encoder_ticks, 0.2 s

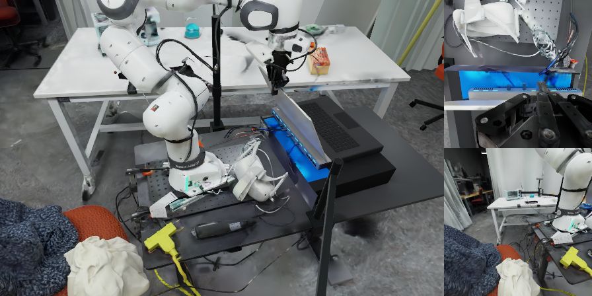R joints 133 -52 47 -146 36 102 -25, 356 64 314, -1 -1 -100, -5 100 -1, 0. Camera -73 -768 888, 20 71 -68, 96 -27 0
3565,1457,2586,385,2454,3210,1769,0

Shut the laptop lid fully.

3470,1579,2661,514,2433,3241,1786,0
